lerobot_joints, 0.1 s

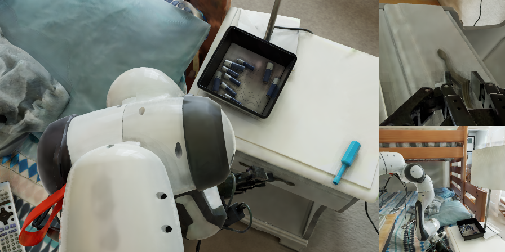R joints 28 83 -11 -95 -100 129 91, 521 -30 34, 51 -71 -49, -28 40 -87, 31. Camera 135 13 1123, 38 15 -91, 36 -93 0
{"j1.pos": 27.7, "j2.pos": 82.5, "j3.pos": -10.8, "j4.pos": -95.4, "j5.pos": -99.5, "j6.pos": 129.2, "j7.pos": 91.2, "grip.pos": 35}

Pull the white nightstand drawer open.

{"j1.pos": 27.5, "j2.pos": 82.8, "j3.pos": -10.9, "j4.pos": -95.0, "j5.pos": -99.9, "j6.pos": 130.1, "j7.pos": 90.9, "grip.pos": 35}
